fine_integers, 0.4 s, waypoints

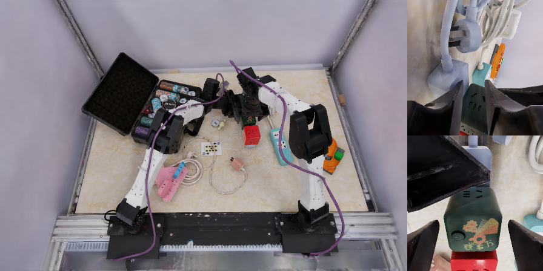R 416 -132 77, 28 3 -96, 13 -99 0, 86. L 475 -122 47, 16 -90 -40, 8 -40 92, 24. Camera -173 22 982, 49 3 -87, 0 -100 -4
41631,-13182,7725,-30858,-1965,-4495,8558,47525,-12213,4694,19785,1796,1113,2450

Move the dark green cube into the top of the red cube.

41529,-13260,6677,-30855,-2057,-4508,8670,46851,-11571,1844,20411,2302,683,2611
